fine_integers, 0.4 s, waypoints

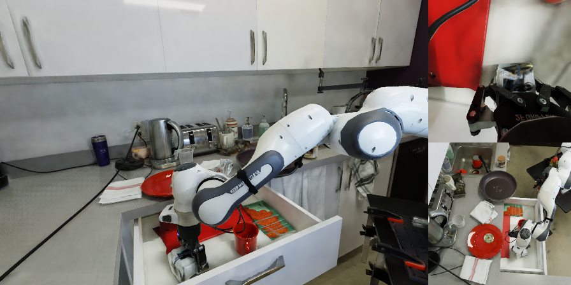R 714 325 -162, 0 7 -100, -93 37 2, 89. Camera 359 699 381, 51 -82 -25, -86 -51 -7
71375,32512,-16198,-17326,25698,812,8880

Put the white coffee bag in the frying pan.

71838,32625,-16080,-17289,25626,493,8870
